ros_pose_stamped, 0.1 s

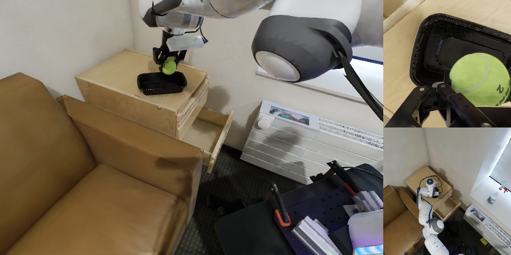R 784 259 114, 17 10 -98, -21 98 6, 65. Camera 59 438 504, 65 -28 -71, -34 -94 6
pose: {position: {x: 0.7841, y: 0.2594, z: 0.1139}, orientation: {x: -0.102, y: 0.990, z: 0.041, w: 0.089}}
gripper: {position: 0.0649}

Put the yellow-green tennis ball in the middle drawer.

pose: {position: {x: 0.7548, y: 0.2285, z: 0.1131}, orientation: {x: -0.155, y: 0.983, z: 0.041, w: 0.085}}
gripper: {position: 0.0247}
